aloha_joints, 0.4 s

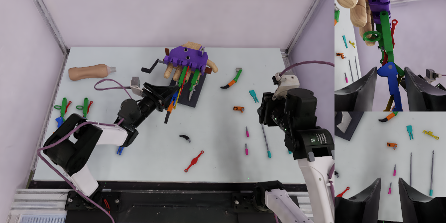R joints 6 47 61 -48 1 1, 242 -283 268, 83 7 -55, 9 -100 0, 27. L joints -32 97 35 70 9 -87, 347 10 223, 74 -66 13, -14 5 99, 43. Camera -174 18 958, 51 2 -86, 2 -100 -1
[-0.565, 1.697, 0.602, 1.220, 0.151, -1.525, 0.50, 0.100, 0.816, 1.071, -0.842, 0.011, 0.011, 0.32]

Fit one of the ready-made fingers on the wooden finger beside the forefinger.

[-0.563, 1.722, 0.602, 1.225, 0.172, -1.532, 0.00, 0.100, 0.816, 1.071, -0.842, 0.011, 0.011, 0.33]
